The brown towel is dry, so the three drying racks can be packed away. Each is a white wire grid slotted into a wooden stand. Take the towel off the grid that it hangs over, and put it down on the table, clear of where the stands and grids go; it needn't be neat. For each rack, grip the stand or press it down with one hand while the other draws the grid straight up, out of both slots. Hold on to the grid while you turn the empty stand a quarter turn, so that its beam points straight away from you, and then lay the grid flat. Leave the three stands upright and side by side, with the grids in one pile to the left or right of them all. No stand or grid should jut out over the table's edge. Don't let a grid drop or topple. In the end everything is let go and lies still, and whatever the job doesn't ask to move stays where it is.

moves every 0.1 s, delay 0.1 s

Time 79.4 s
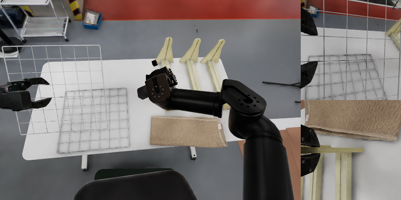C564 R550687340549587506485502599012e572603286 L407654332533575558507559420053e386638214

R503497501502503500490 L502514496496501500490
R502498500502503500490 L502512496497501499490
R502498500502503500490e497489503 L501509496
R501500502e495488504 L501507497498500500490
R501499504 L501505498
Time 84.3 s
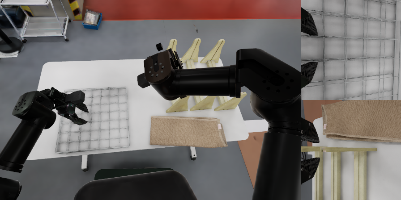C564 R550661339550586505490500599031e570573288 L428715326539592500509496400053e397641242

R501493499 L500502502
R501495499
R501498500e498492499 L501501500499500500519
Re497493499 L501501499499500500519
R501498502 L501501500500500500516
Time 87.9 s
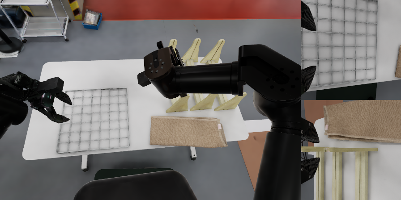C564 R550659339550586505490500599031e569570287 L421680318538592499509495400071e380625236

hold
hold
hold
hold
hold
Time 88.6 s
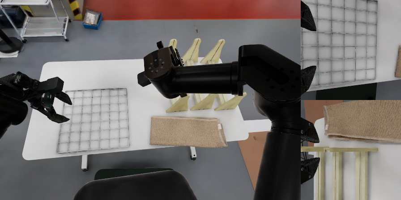C564 R550659339550586505490500599031e569570287 L421680318538592499509495400071e380625236

done
